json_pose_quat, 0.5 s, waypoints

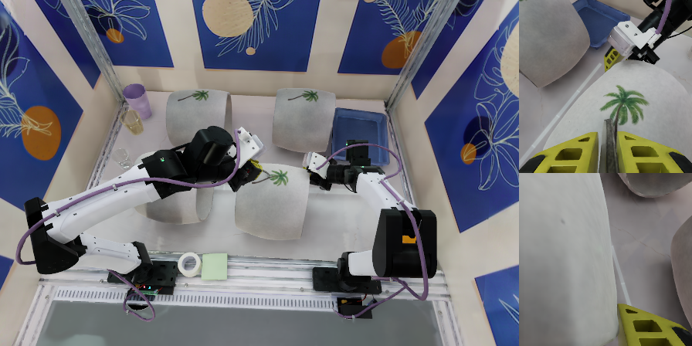R 304 -178 137, 37 74 -56, 93 -25 28, 11. L 216 -27 305, 45 -69 -57, -84 -54 -1, 10. Camera -180 -42 930, 51 1 -86, 3 -100 1
{"right": {"position": [0.304, -0.178, 0.137], "rotation": [0.177, -0.659, -0.588, -0.435], "gripper": 0.011}, "left": {"position": [0.216, -0.027, 0.305], "rotation": [0.218, 0.777, -0.426, 0.409], "gripper": 0.010}}

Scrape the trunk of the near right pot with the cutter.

{"right": {"position": [0.301, -0.184, 0.139], "rotation": [0.180, -0.656, -0.591, -0.433], "gripper": 0.050}, "left": {"position": [0.211, -0.028, 0.329], "rotation": [0.239, 0.760, -0.425, 0.430], "gripper": 0.000}}
